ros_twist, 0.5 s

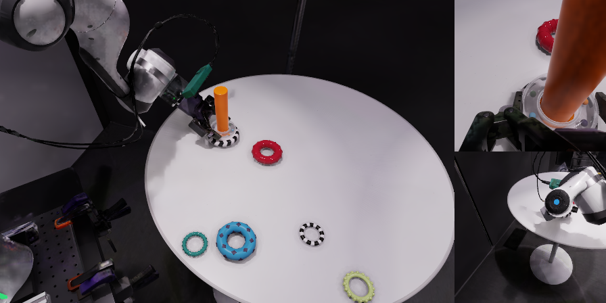R 659 126 41, 53 -63 -57, -77 -64 0, 84. Camera 317 -470 691, 34 58 -74, 86 -51 0

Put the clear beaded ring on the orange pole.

twist: {linear: {x: 0.000, y: -0.001, z: 0.001}, angular: {x: 0.00, y: 0.00, z: 0.00}}
gripper: {position: 0.088}
